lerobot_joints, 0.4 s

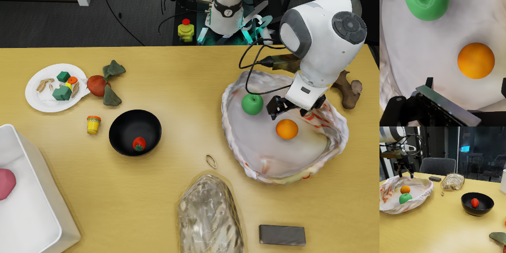R joints -18 19 36 -113 -17 127 16, 580 156 136, -1 -1 -100, -17 99 -1, 84. Camera 985 -129 818, -47 -1 -88, -3 100 0
{"j1.pos": -18.2, "j2.pos": 19.2, "j3.pos": 35.6, "j4.pos": -112.9, "j5.pos": -16.7, "j6.pos": 127.2, "j7.pos": 15.9, "grip.pos": 100}

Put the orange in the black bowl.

{"j1.pos": -16.7, "j2.pos": 19.3, "j3.pos": 36.0, "j4.pos": -113.0, "j5.pos": -16.9, "j6.pos": 127.8, "j7.pos": 17.9, "grip.pos": 100}
